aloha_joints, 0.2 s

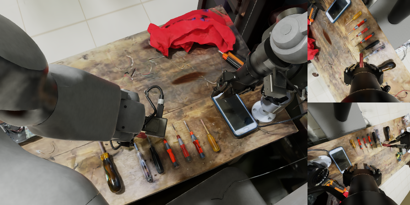R joints 43 36 -119 115 -14 -3 -21, 364 -167 122, 19 32 -93, 47 80 37, 25. L joints -44 -81 126 -103 -43 17 7, 405 82 72, 16 -11 -98, -75 63 -19, 16. Camera 129 172 941, 34 -20 -92, -50 -86 0
[-0.761, -1.413, 2.200, -1.800, -0.755, 0.305, 0.129, 0.18, 0.744, 0.626, -2.074, 2.009, -0.243, -0.061, -0.370, 0.28]

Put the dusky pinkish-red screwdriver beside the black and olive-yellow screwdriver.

[-0.789, -1.446, 2.251, -1.795, -0.489, 0.153, 0.258, 0.00, 0.744, 0.626, -2.074, 2.009, -0.243, -0.061, -0.370, 0.29]
